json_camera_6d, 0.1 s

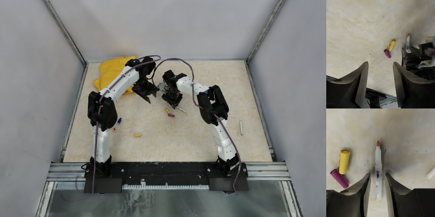R 71 -18 1088, -15 40 90, 54 -73 42, 24. L -67 -58 982, 7 40 91, 64 -72 27, 39. Camera 961, -3 -48 -87
{"right": {"position": [0.071, -0.018, 1.088], "rotation": [-0.827, -0.552, 0.105, 0.541, -0.729, 0.420], "gripper": 0.024}, "left": {"position": [-0.067, -0.058, 0.982], "rotation": [-0.769, -0.563, 0.302, 0.635, -0.724, 0.268], "gripper": 0.039}}

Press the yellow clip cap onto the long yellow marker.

{"right": {"position": [0.070, -0.035, 1.077], "rotation": [-0.824, -0.562, 0.072, 0.540, -0.740, 0.402], "gripper": 0.025}, "left": {"position": [-0.067, -0.057, 0.982], "rotation": [-0.769, -0.563, 0.302, 0.635, -0.724, 0.269], "gripper": 0.039}}
